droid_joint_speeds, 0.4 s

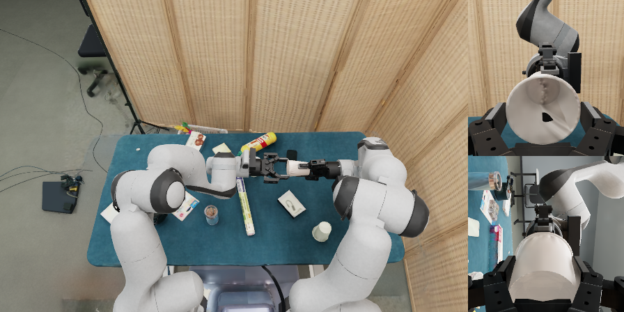R joints -15 30 -11 -114 70 71 78, 513 -215 251, -4 100 -1, 1 1 100, 54. L joints 20 35 -42 -119 -92 117 105, 521 -157 250, 0 -100 1, -100 0 0, 71. Camera -84 22 1249, 55 4 -83, 5 -100 -1

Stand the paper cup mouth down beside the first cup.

[0.03, -0.03, 0.02, -0.04, 0.03, 0.04, 0.00, 0.36, 0.00, 0.00, 0.00, 0.00, 0.00, 0.00, 0.00, 0.16]
